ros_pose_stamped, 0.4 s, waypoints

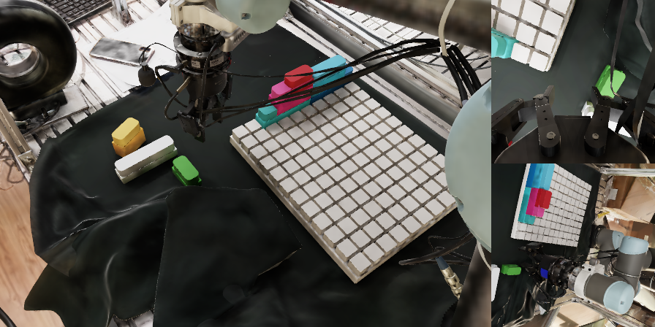R 594 76 92, 0 0 -100, -33 94 0, 56. Camera 133 387 716, 45 -40 -80, -65 -76 2
pose: {position: {x: 0.5944, y: 0.0761, z: 0.0924}, orientation: {x: -0.166, y: 0.986, z: 0.002, w: 0.002}}
gripper: {position: 0.0562}

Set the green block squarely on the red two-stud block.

pose: {position: {x: 0.5837, y: 0.1477, z: 0.0576}, orientation: {x: 0.029, y: 1.000, z: -0.002, w: -0.002}}
gripper: {position: 0.0560}
